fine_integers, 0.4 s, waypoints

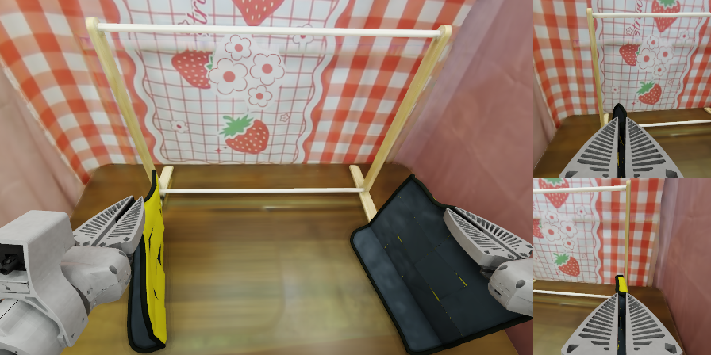R 422 -329 242, 93 12 -34, 13 -99 0, 9. L 433 211 252, 94 -6 -35, -6 -100 0, 9. Camera 173 18 609, 67 -5 -74, -2 -100 4
42220,-32931,24187,-25041,-1660,-17615,912,43311,21055,25209,25524,-829,17754,883

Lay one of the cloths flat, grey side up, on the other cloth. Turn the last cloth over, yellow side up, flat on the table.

42228,-32964,24197,-25041,-1653,-17622,0,43307,20989,25438,25469,-853,17810,0
